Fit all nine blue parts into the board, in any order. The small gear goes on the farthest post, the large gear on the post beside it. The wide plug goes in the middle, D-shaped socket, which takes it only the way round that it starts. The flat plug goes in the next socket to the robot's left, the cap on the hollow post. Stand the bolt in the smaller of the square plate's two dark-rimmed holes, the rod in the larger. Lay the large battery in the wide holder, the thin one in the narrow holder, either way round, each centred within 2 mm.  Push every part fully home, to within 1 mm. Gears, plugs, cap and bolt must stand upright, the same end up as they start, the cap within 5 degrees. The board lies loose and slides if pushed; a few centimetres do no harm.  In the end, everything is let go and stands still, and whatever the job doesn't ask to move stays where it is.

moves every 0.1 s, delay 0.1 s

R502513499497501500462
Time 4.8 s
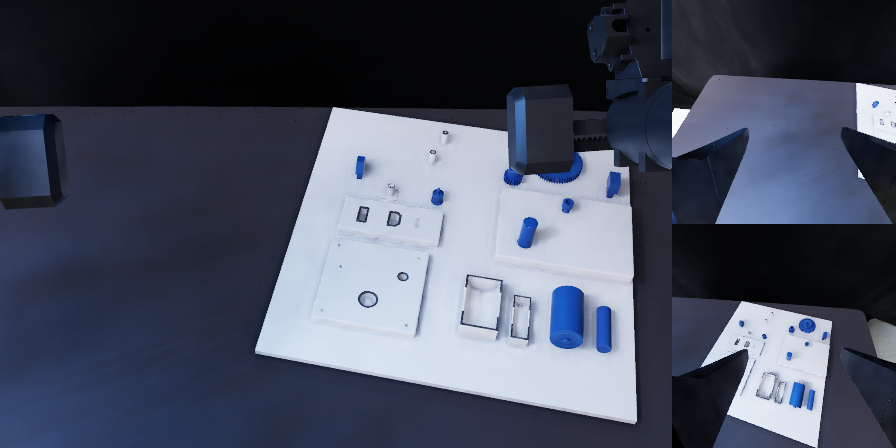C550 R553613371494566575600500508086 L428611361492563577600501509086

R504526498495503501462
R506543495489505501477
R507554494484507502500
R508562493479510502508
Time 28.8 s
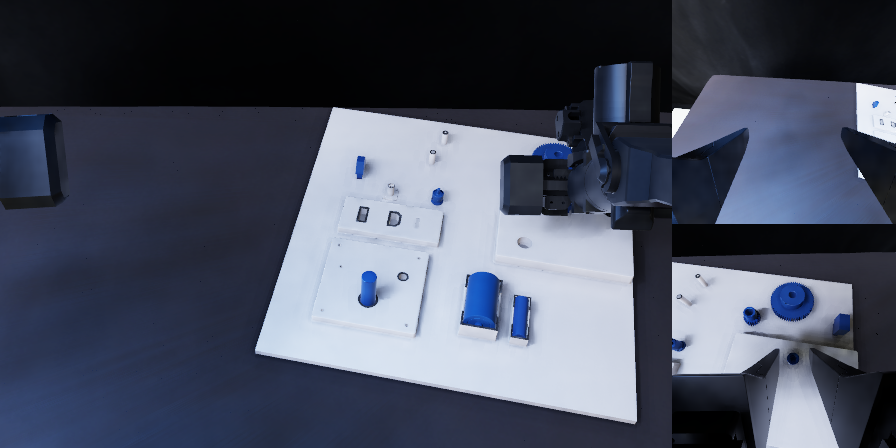C550 R566670404502578563600500496027 L428611361492563577600501509086

R499511500
R500509500
R500507500
R500503500
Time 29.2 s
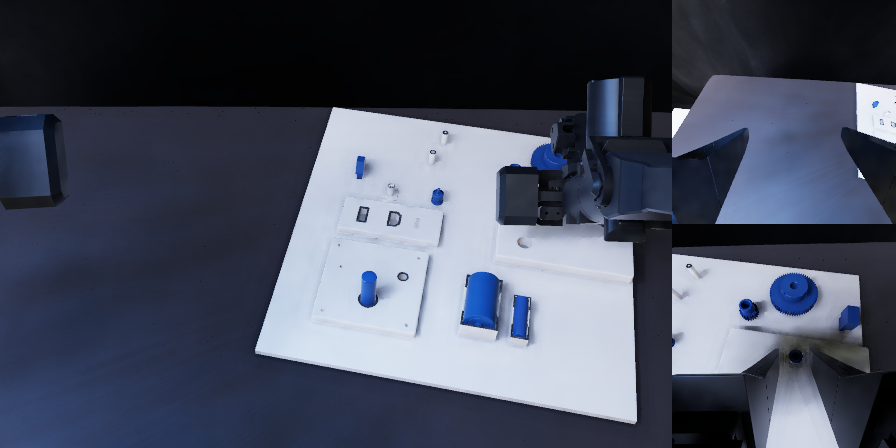C550 R566674404503578563600500496027 L428611361492563577600501509086

R500502499
hold
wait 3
R500500500500500501479
R500500500500500501479
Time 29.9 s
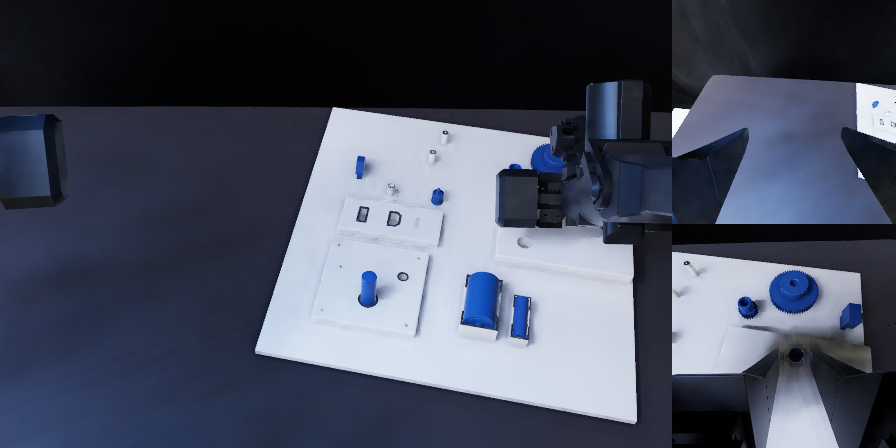C550 R566675404503578562600500496015 L428611361492563577600501509086

R500500500500500500491
hold
hold
hold
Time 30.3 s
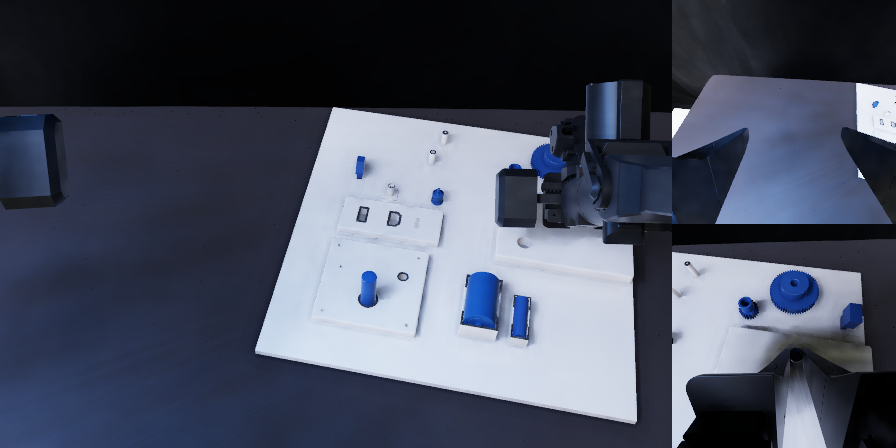C550 R566675404502578563600500496009 L428611361492563577600501509086

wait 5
R500498500
R500496500
R500492501
R500490501
R500489500
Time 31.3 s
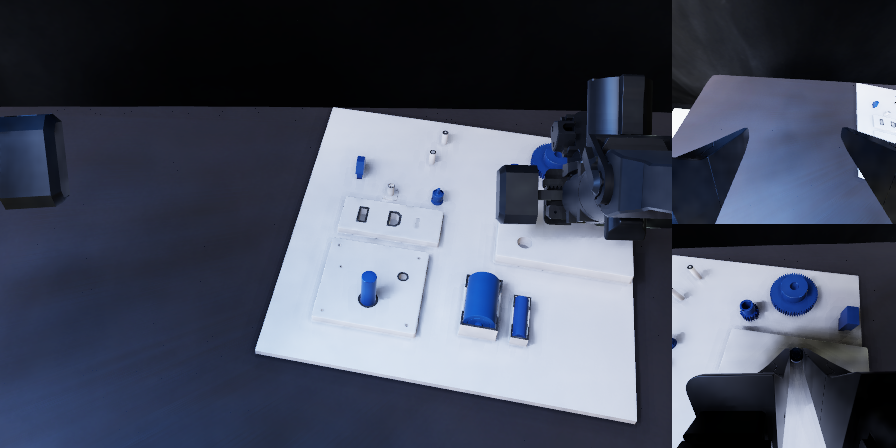C550 R566673404502578562600500496009 L428611361492563577600501509086

R500489500
R500488500
R500489500
R494488497500499500500
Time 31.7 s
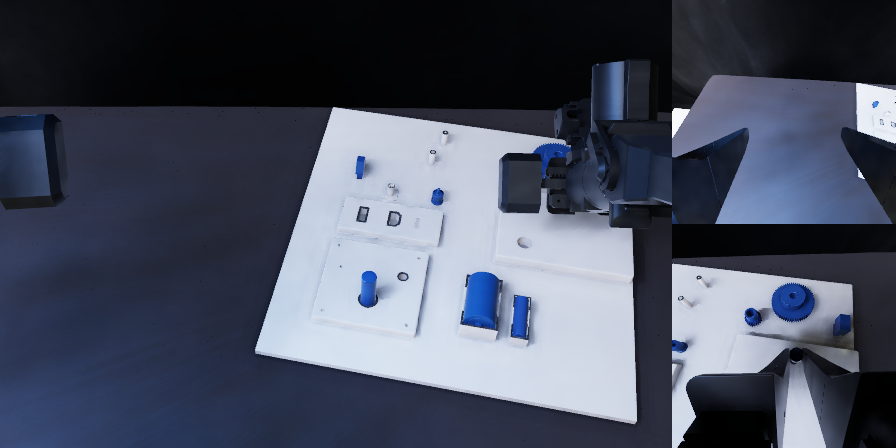C550 R566669404503578562600500495009 L428611361492563577600501509086

R487488494500498500500
R473492488500494500500
R462498483500492500500
R451502478499488500500
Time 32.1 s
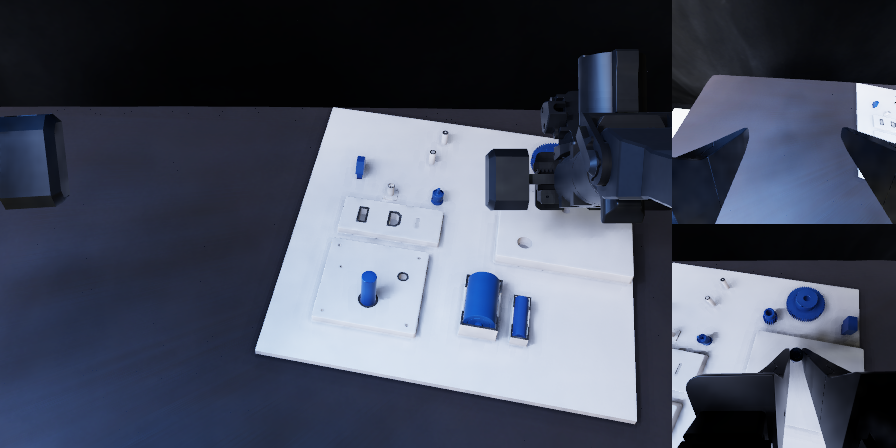C550 R559665401499578563600500501009 L428611361492563577600501509086

R446502476499485500500
R444501475500483500500
R445501475500483500500
R447501476500485500500
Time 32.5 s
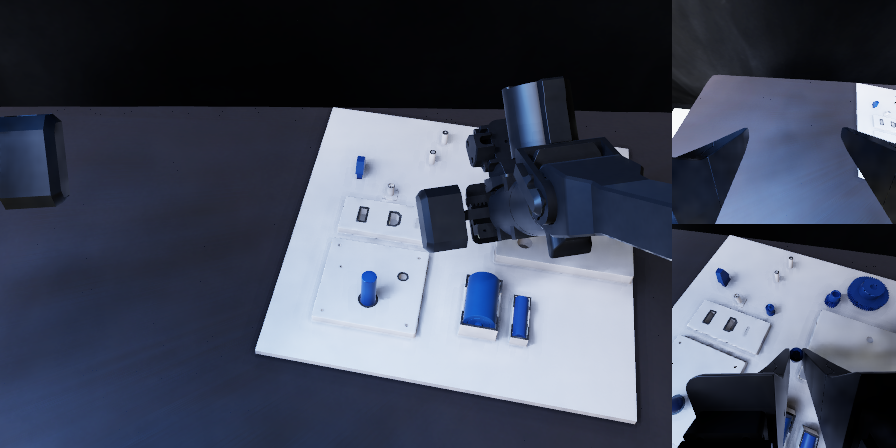C550 R538665391487578561598500521009 L428611361492563577600501509086

R450501477500487500500
R460507482500491500500
R469512486500493500500
R485516493500496500500
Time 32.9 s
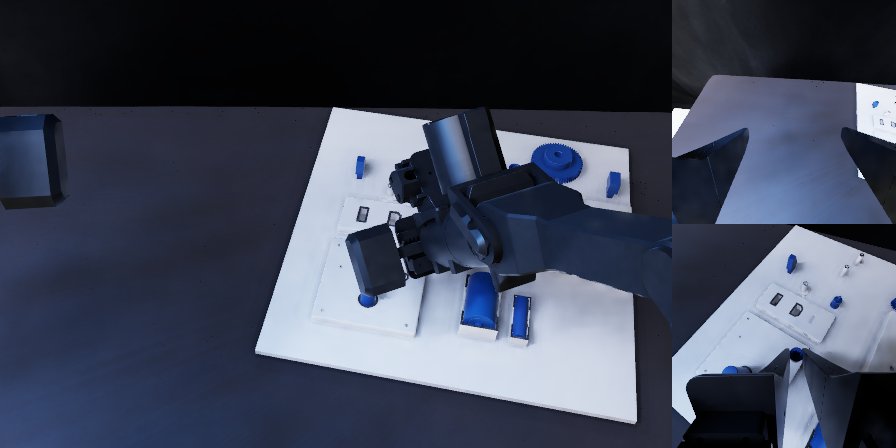C550 R520667382476578558593501537009 L428611361492563577600501509086

R493517497
R499510500
R500503500
hold
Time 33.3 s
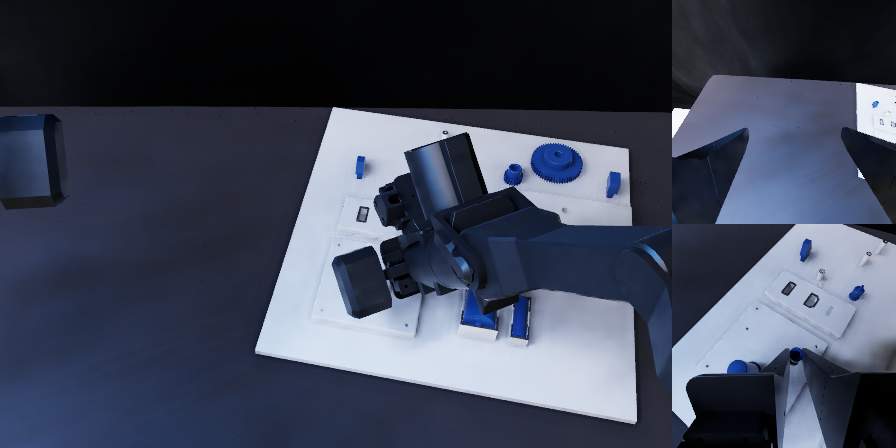C550 R517672381475578557592501539009 L428611361492563577600501509086

hold
R500502500
R500504499
R500504498
R500504499
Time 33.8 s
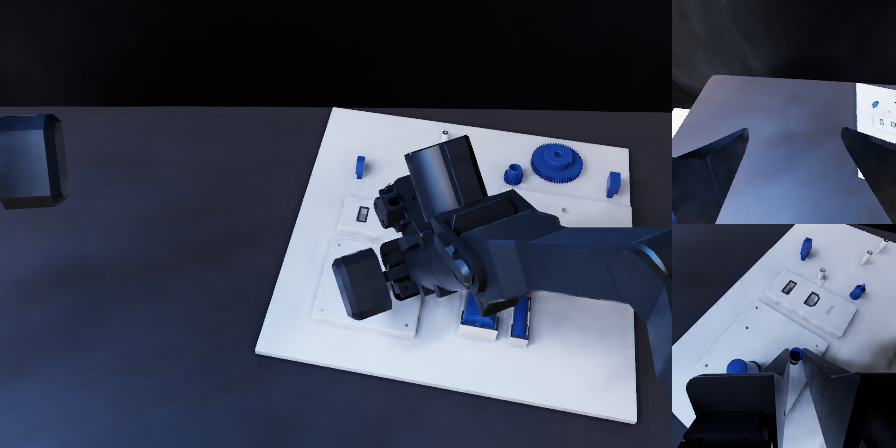C550 R517672380475578557592501539009 L428611361492563577600501509086

R501504500
R500505500
R500503499
R500503499
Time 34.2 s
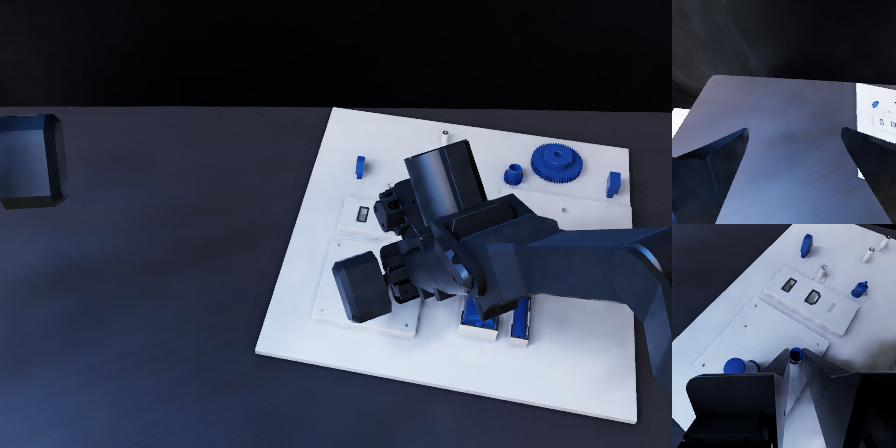C550 R517674381475578558592501539009 L428611361492563577600501509086

hold
hold
R500504500
R500508500
R500506500
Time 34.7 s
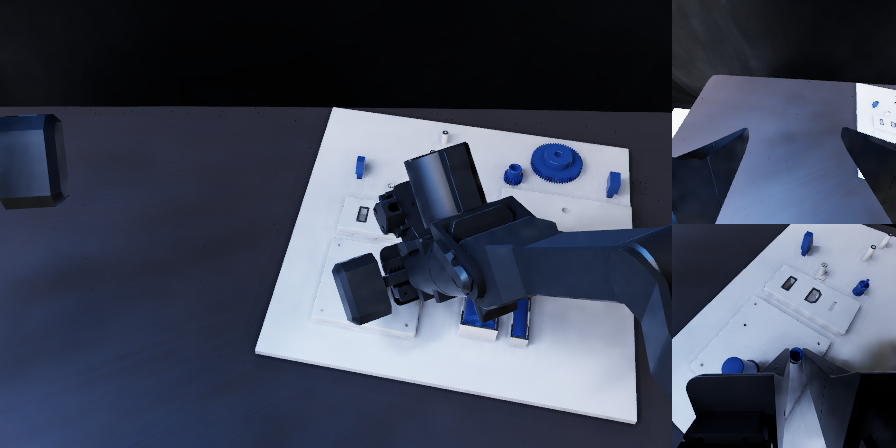C550 R517674381475578558592501539009 L428611361492563577600501509086

R500503500
hold
hold
R500499500500500500515
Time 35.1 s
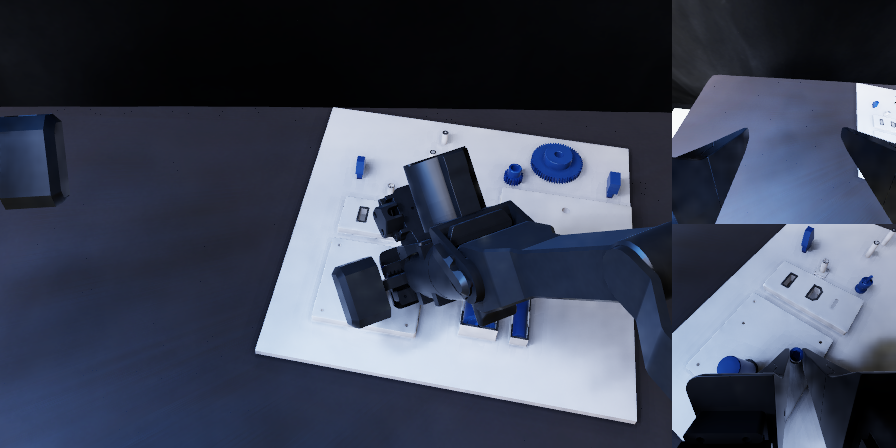C550 R517675381475578558592501539009 L428611361492563577600501509086

R500498500500500500515
R501489501500500500511
R501480502
R508481520502503501500
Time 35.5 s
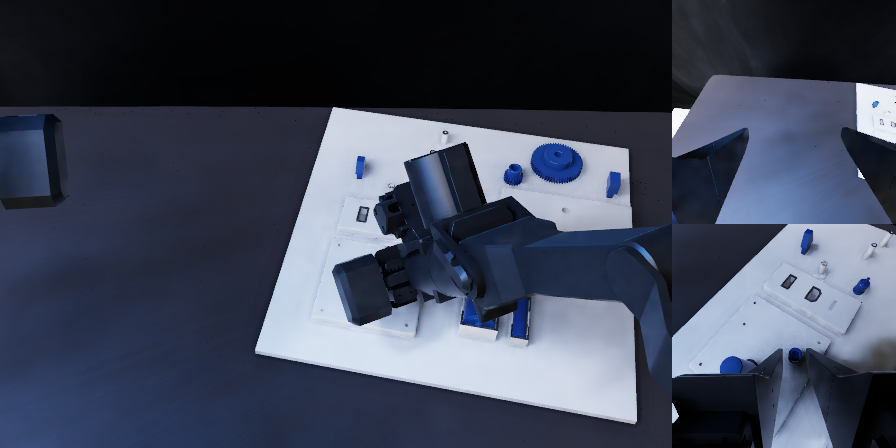C550 R517672381475578557592500539023 L428611361492563577600501509086

R516487537504506501500
R522493550505508501500
R523496553506509501500
R520498547505508502500
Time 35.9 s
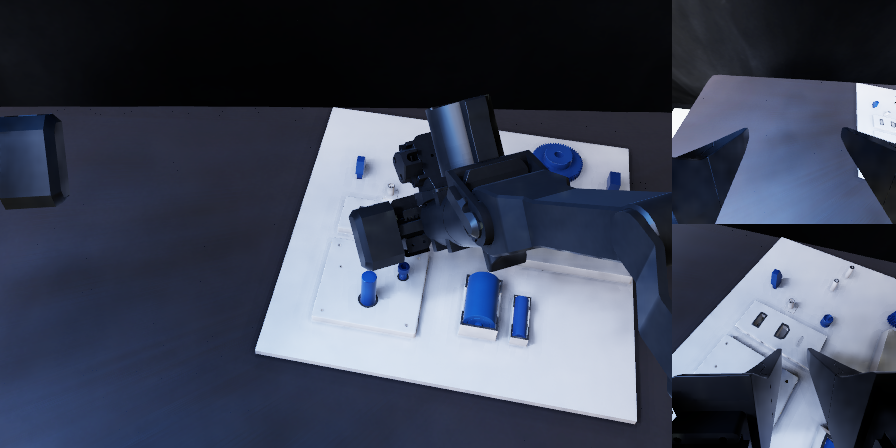C550 R523669396479575563595500531023 L428611361492563577600501509086

R518498540504507502500
R511503526503504501500
R506508516
R502506507
